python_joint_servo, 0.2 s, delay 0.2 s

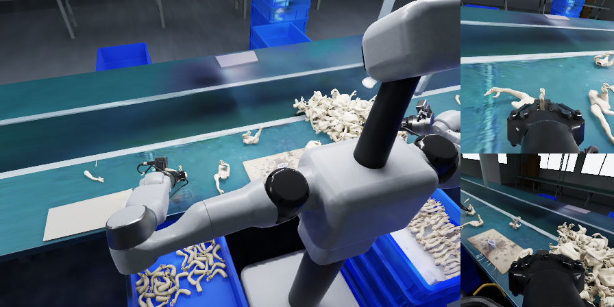R joints -144 35 101 126 57 -10 -36, 370 -324 216, 72 52 -46, 63 -77 11, 0. L joints 138 -5 -75 -101 -83 9 13, 478 416 43, 70 -33 -63, -31 -94 15, 8. Camera -370 440 981, 68 -19 -71, -28 -96 0
right.servo_j([-2.508, 0.615, 1.771, 2.195, 1.000, -0.177, -0.622])
right.gripper.move(0.000)
left.servo_j([2.406, -0.079, -1.313, -1.760, -1.453, 0.153, 0.229])
left.gripper.move(0.008)

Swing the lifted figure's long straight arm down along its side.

right.servo_j([-2.479, 0.486, 1.686, 2.183, 0.974, -0.089, -0.558])
left.servo_j([2.368, -0.146, -1.387, -1.802, -1.424, 0.266, 0.250])
left.gripper.move(0.000)
